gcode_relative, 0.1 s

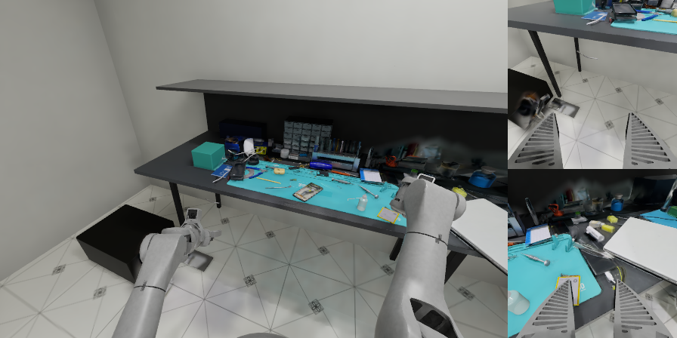R 466 -541 92, 54 -57 -62, -73 -69 0, 74. L 502 240 -55, 74 1 -67, 1 -100 0, 119. Base. Camera -112 22 601, 87 1 -49, 1 -100 -1

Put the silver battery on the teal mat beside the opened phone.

T1 G91 G1 X0.0 Y0.0 Z0.0 A0.0 B0.0 C0.0 S73.1
T2 G91 G1 X0.0 Y0.0 Z0.0 A0.0 B0.0 C0.0 S118.8
M100 (base) 4.7 1.9 0.4
